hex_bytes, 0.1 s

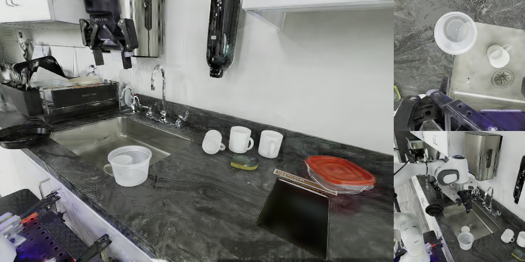R -205 46 509, 6 99 9, -90 1 43, 86. Camera 499, 3 37 93, 100 -7 0

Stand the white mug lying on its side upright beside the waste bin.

74078484A8387EA7F5000
